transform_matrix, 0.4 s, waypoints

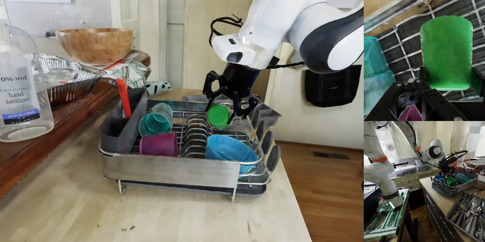R 551 43 138, 33 -16 -93, -94 6 -35, 59. Camera 422 630 405, 33 -83 -44, -92 -39 4
matrix: -0.111 -0.936 0.333 0.551 -0.985 0.060 -0.159 0.043 0.129 -0.346 -0.929 0.138; gripper: 0.059

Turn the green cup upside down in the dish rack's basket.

matrix: -0.178 -0.916 0.360 0.531 -0.963 0.238 0.128 0.048 -0.203 -0.324 -0.924 0.157; gripper: 0.019
